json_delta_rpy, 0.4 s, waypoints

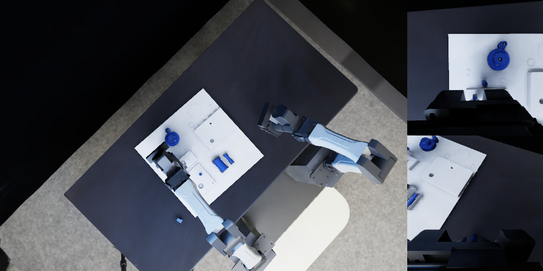R 302 -202 34, 52 19 -83, 34 -94 0, 36. L 470 187 42, 33 -4 -94, -12 -99 0, 8. Camera 402 99 1428, 5 -6 -100, -75 -66 0

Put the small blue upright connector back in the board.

{"right": {"rotation": {"roll": -0.1, "pitch": -0.1, "yaw": 0.0}}, "left": {"position": {"x": -2.2, "y": 0.1, "z": -7.1}, "rotation": {"roll": 0.1, "pitch": 0.6, "yaw": 0.0}}}
